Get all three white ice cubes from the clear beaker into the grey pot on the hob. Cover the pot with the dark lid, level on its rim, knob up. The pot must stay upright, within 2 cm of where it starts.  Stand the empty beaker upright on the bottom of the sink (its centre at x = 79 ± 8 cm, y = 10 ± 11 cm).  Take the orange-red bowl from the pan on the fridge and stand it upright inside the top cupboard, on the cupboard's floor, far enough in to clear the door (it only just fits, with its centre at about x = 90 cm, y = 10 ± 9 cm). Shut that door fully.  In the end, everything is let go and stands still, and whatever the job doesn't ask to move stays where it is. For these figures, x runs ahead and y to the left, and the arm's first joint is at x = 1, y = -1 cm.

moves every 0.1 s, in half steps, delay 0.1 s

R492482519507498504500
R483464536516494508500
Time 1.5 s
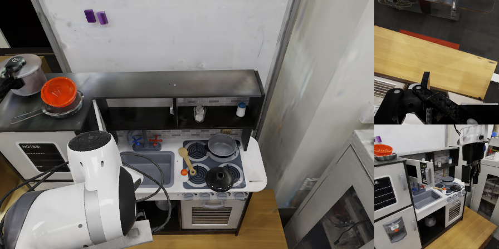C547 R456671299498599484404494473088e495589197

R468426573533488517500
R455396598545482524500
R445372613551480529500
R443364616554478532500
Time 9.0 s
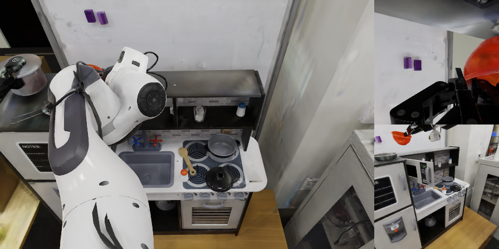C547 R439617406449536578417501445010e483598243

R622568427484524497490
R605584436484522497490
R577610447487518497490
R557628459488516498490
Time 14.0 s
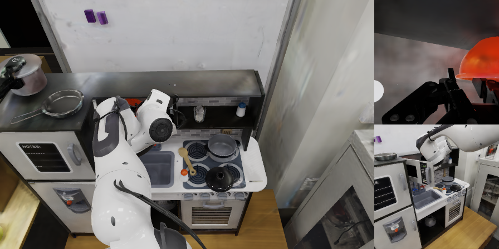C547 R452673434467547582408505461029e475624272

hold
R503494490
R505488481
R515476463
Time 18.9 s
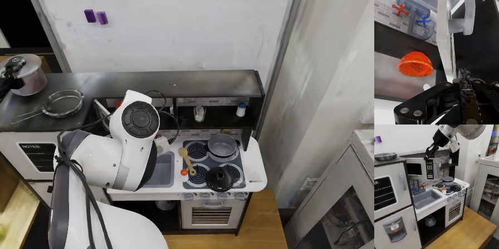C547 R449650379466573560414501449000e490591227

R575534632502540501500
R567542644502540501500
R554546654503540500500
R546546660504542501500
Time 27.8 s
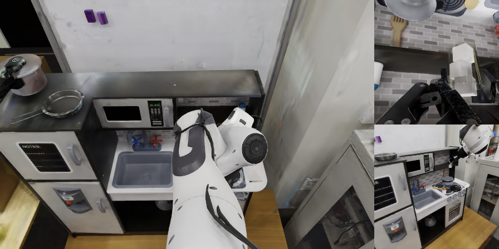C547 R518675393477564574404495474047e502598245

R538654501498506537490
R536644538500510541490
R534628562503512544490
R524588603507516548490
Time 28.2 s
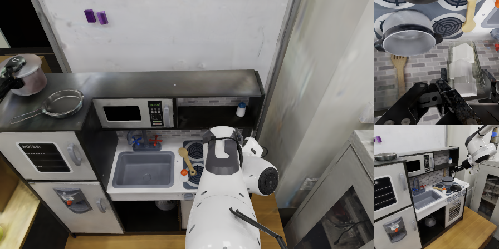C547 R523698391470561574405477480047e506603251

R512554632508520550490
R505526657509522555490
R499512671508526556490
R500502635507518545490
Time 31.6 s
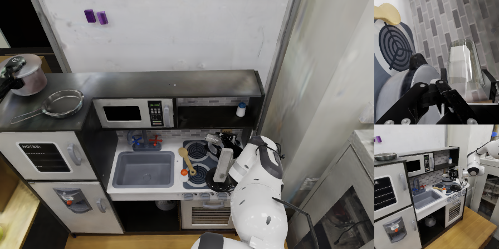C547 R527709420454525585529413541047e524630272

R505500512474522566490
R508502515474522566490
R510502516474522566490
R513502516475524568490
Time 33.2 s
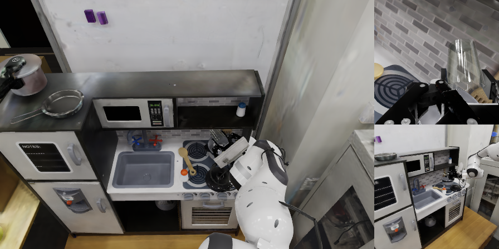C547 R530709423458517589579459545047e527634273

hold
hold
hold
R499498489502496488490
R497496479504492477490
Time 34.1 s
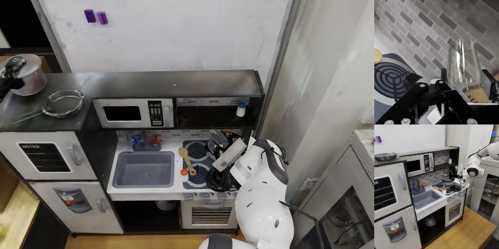C547 R530708420459522588564438545047e526630271

R460480404505470421490
R443484406504468420490
R418486414505464421490
R400488420505462421490
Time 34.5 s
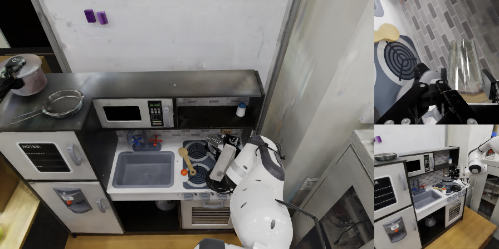C547 R524705412458532585531417546047e521621266

R388488428507460423490
R384490430507458423490
R386488434508458424490
R390488435508458424490
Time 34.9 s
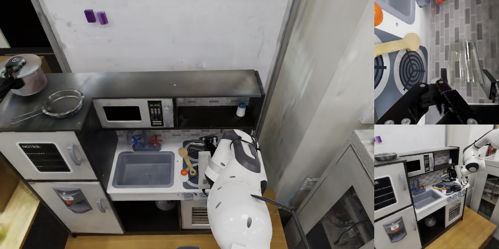C547 R506703406457543579490410543047e513613263

R394492440510456425490
R394494446512456426490
R396500456513454428490
R398506463515452429490
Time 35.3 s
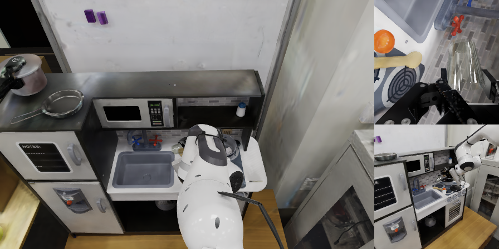C547 R489702402458552574452418531047e504609261

R401514472513450431490
R402520481515448432490
R403528492516448433490
R403536501518446434490
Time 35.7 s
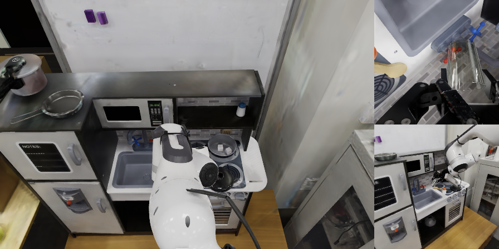C547 R472703400459560569423437509047e497609261

R403544513518444437490
R405548527520444438490
R408552536521444440490
R413556539520446441490
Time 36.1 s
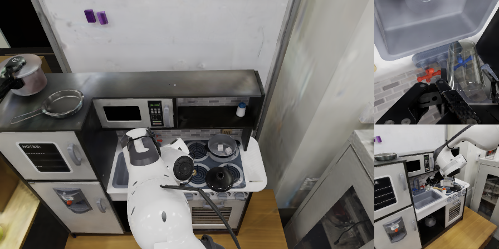C547 R455709401459566563409462480047e490613265

R426566540519452446490
R437576541518456450490
R454594540518464460490
R470606540514470467490
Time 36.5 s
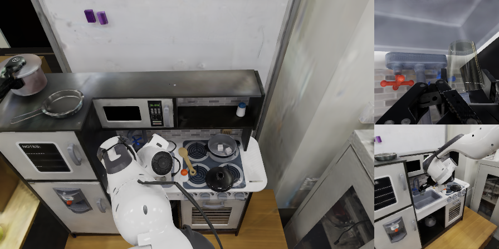C547 R442719404461570560410486458047e484621271

R484620538513476475490
R489624538512480479490
R493610533510486485490
R499592530508490491490
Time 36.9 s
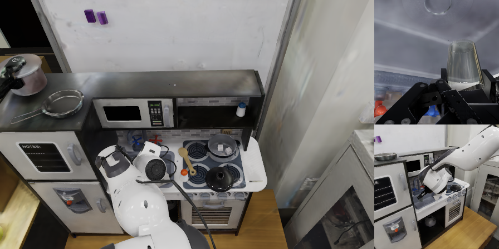C547 R440737406462572559414496449047e483632278

R501556527507492495490
R502526523507494495490
R500506518505496497490
R500502513505496497490
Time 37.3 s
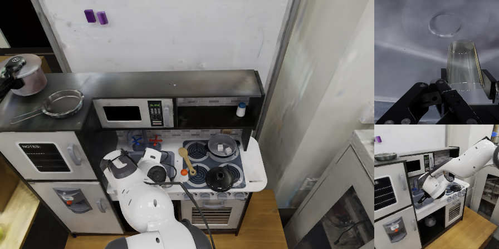C547 R440744408462571559414498448047e484639282

R499504507504494495490
R498504506504494495490
R501504506503496497514
R501502506503496497514
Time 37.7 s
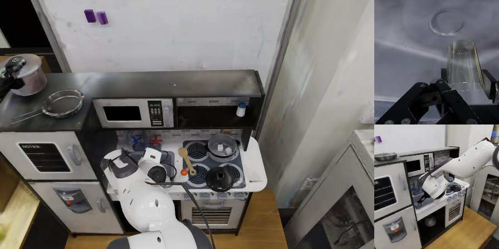C547 R440745409462571560414498448047e484640283

R501502506503496497514
R502502504501496496508
hold
hold
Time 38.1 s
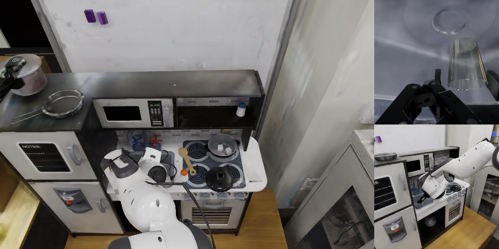C547 R440745409462571560415500447061e485641283

hold
hold
hold
hold
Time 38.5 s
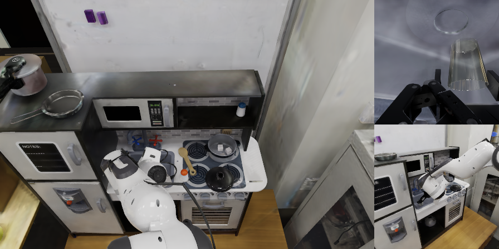C547 R440745410463571560416501446061e484641283

hold
R496474492
R499450489
R505400478
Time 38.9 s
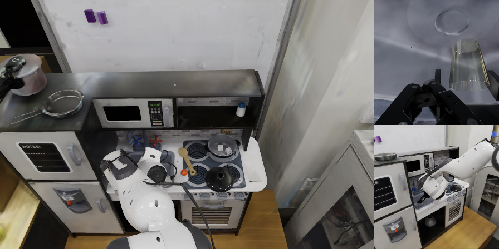C547 R440744410463571560415501447061e484639282

R511356465
R522334445
R532328430
R575364416494498501500
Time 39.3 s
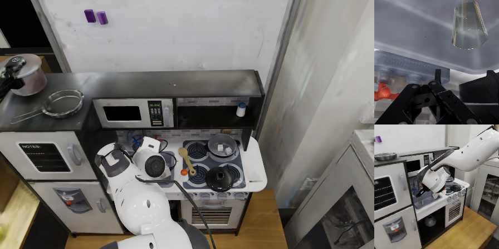C547 R441722411463569563415501448061e484628276

R613402407496500502500
R664452399496502502500
R695484397497502503500
R706498395502500504500
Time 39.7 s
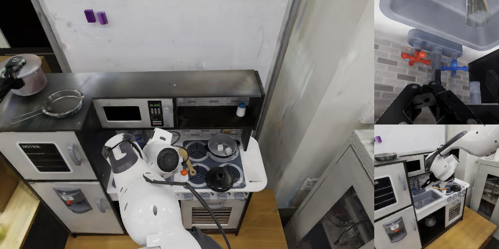C547 R461710404465568564413501452061e492614266

R704498399505498504500
R695492402507498504495
R688488404507498504495
R682486406507498504495
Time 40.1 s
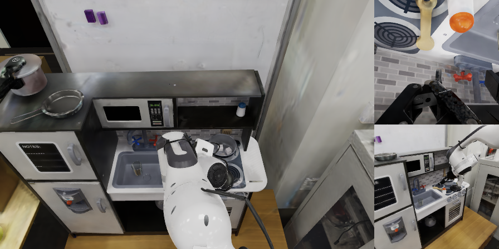C547 R496711394466566566411500454056e506608259

R681486411509500505500
R682486412510500503500
R684486416512502505500
R620486436510500503500
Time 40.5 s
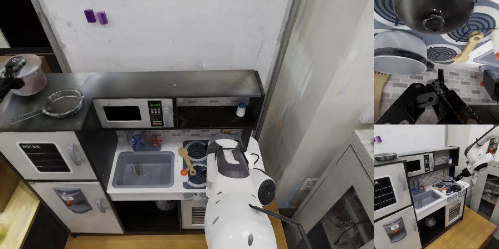C547 R527711384466564569410499456055e514605252

R557486456509498502500
R499488476506496499500
R472488484504494498500
R469488487504494498500
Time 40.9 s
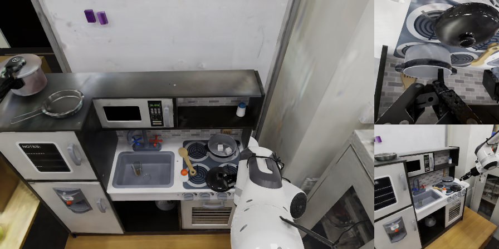C547 R537711380466563570410499457055e518604250

R477488484
R487488484
R493490486
R498494493
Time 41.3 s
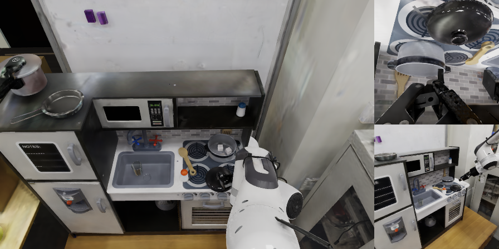C547 R534710379465562570410500456055e516603249

hold
hold
R503502503
R502502504
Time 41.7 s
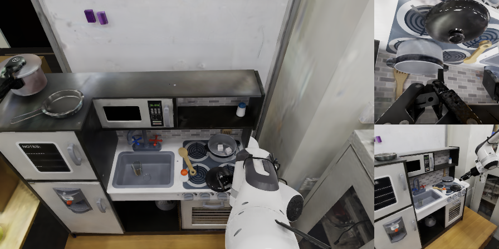C547 R534709378465562571411500455055e516603248

R502504504
R501504506
R501504506
R501504506
R502504504
R502504504
R502502504
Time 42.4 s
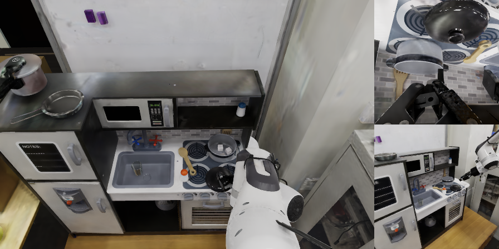C547 R534709378465562570411500455055e516603248

R503502505
R503500505
R503498505
R503498505
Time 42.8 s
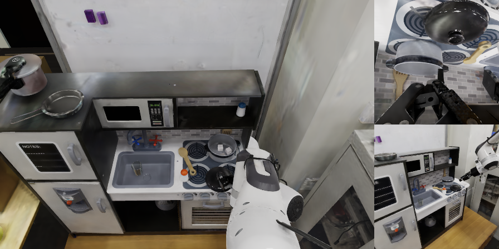C547 R534710378465562570411500455055e516603248

R502498504
hold
hold
hold
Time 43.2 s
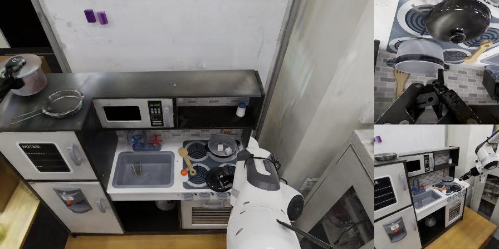C547 R534709378465561571411500455055e517603249

hold
R497510503
R495520509
R488546521
R482568534
R478582542
R480590546
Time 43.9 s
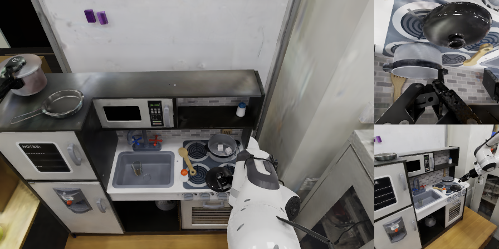C547 R532716381463561570411499454055e518607252

R486580543
R491570539
R500544528
R503522521
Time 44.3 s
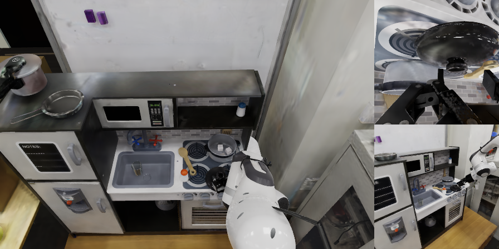C547 R529727385463561570411498454055e521613259

R505506512501504496500
R504498508501504496500
R502498504
hold
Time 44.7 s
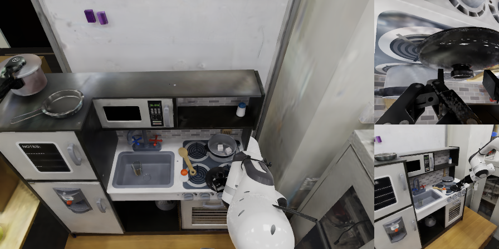C547 R530728387463560571411499455055e521615261

hold
hold
R500500500498500499460
R501498498498500499460
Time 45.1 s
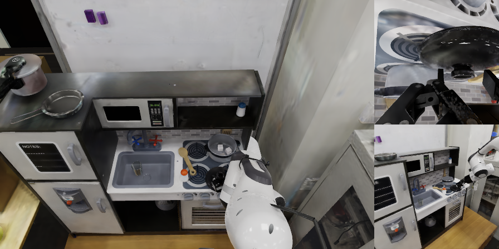C547 R529728387465561571410500456051e521615261

R501498498500500500460
R501498498500500500460
R501498498500500500468
R501498498500500500470
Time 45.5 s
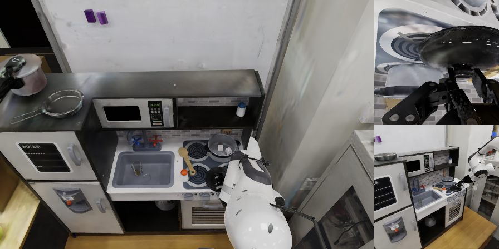C547 R530728387465561571410500456029e521615261

R501498498500500500470
R501498498500500500470
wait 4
R501482496
R501464493
R500416490
R497374487
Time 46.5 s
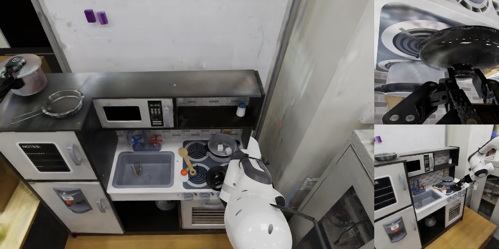C547 R530725388466561572410502456029e520613259

R497366500496502502490
R494376513495502503490
R493428552495506503490
R500480588493510505490
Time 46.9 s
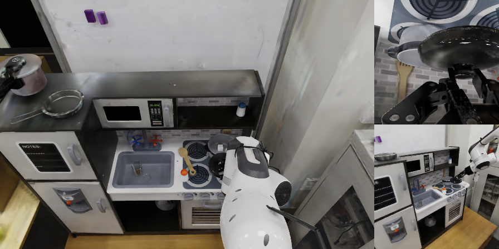C547 R532704392468560574409503459029e516609256

R510520620493512505490
R519544640493514502490
R523556641494510501490
R525558633497508500490
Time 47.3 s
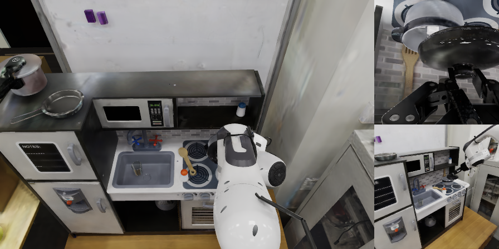C547 R532704407471561574407501463029e515614262

R523552604
R520546579
R518532551
R512522533
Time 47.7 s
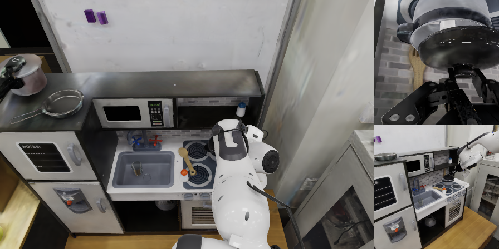C547 R534710418472561575406501465029e516624271

R509514520
R504510514
R502512510
R501514508
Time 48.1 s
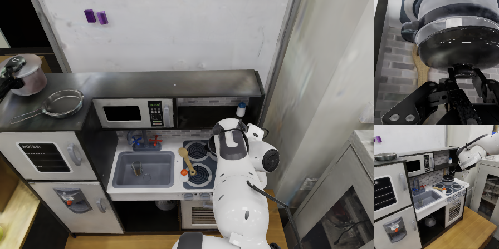C547 R535710420473560575406501465029e516627273

R502514507
R501512506
R502506504
hold
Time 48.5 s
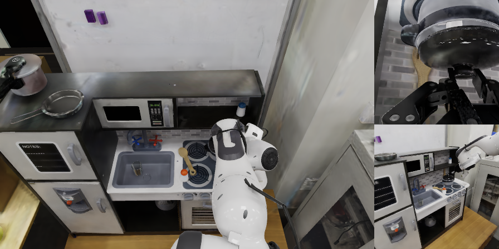C547 R534712421473561574406500465029e516628274

hold
hold
hold
hold
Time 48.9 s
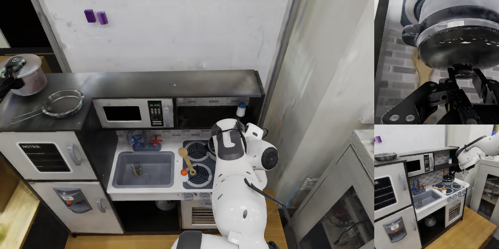C547 R535711421473561574406501466029e516628274

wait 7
R498500496
hold
hold
hold
R498502499
R499504502
R499506504
R498508509
R498510509
R498512512
R500512510
R501512511
R502510510
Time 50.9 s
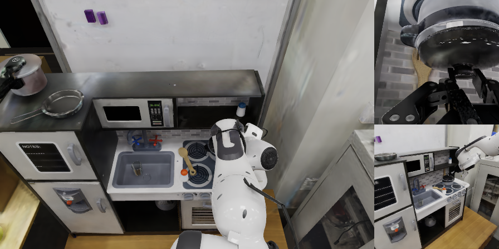C547 R534712421473562574406500465029e516629274

R502508510
R502506510
R502506510
R501504511
R502504510
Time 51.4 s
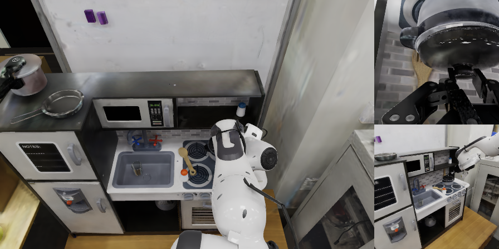C547 R534713421473562574406500465029e516629274

R502502510
R502500507
R502498504
hold
